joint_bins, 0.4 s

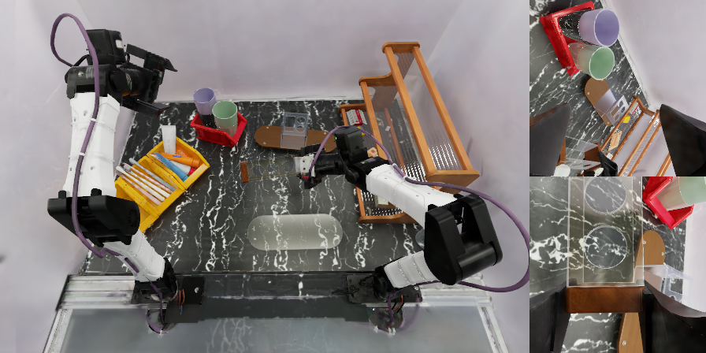R joints 22 85 51 -5 -44 -74, 335 -75 144, 27 84 -47, 78 9 62, 60. L joints 4 101 120 -60 6 -67, 456 283 347, 76 -6 -64, 58 -36 73, 89. Camera -123 11 849, 51 2 -86, 0 -100 -2

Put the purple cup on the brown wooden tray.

107 138 155 48 117 119 52 101 148 121 161 72 161 255
